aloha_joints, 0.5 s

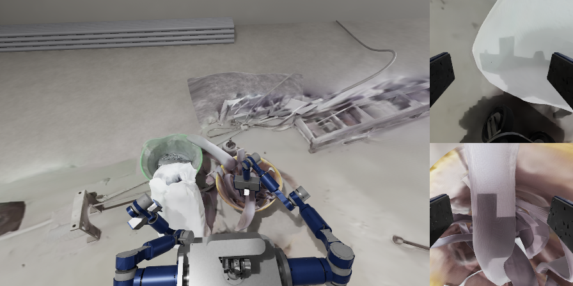R joints -29 93 48 -52 33 112 -130, 462 -167 334, -10 -14 -99, 26 95 -16, 86. L joints -118 -117 89 -142 49 144 -3, 327 393 412, 28 -1 -96, 63 -75 20, 86. Camera -89 51 1510, 65 -2 -76, -5 -100 -2
[-2.067, -2.047, 1.550, -2.480, 0.855, 2.516, -0.054, 1.00, -0.502, 1.630, 0.831, -0.905, 0.569, 1.955, -2.270, 1.00]

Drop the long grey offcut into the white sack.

[-2.067, -2.047, 1.550, -2.480, 0.855, 2.516, -0.054, 1.00, -0.557, 1.613, 0.782, -0.916, 0.539, 1.910, -2.312, 1.00]
